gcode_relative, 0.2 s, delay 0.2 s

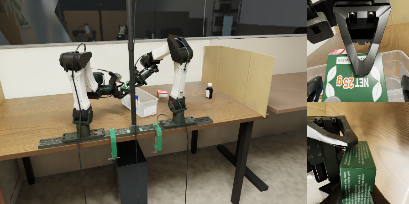R 239 -32 183, -7 83 -55, 28 -51 -81, 22. L 235 -7 175, 27 -96 -6, -94 -25 -22, 85. Camera -1024 196 577, 89 -26 -36, -29 -96 0

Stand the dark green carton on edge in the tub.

T1 G91 G1 X0.1 Y0.3 Z0.4 A0.0 B0.0 C0.0 S11.6
T2 G91 G1 X-5.2 Y12.5 Z0.5 A0.0 B0.0 C0.0 S85.1
